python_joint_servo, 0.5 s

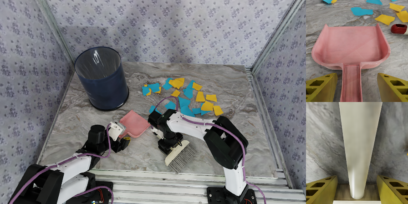R joints 51 116 78 -62 -1 2, 203 -52 13, -11 -13 -99, 74 -67 1, 56. L joints -14 65 6 20 22 13, 246 186 34, 63 -52 -58, -62 -78 4, 55. Camera -105 16 884, 55 3 -84, 5 -100 -1
right.servo_j([0.888, 2.020, 1.364, -1.084, -0.009, 0.042])
right.gripper.move(0.056)
left.servo_j([-0.249, 1.128, 0.108, 0.357, 0.388, 0.236])
left.gripper.move(0.055)

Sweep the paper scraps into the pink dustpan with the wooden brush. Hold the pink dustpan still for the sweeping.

right.servo_j([0.885, 1.997, 1.328, -1.079, -0.010, 0.043])
left.servo_j([-0.246, 1.119, 0.078, 0.414, 0.349, 0.226])
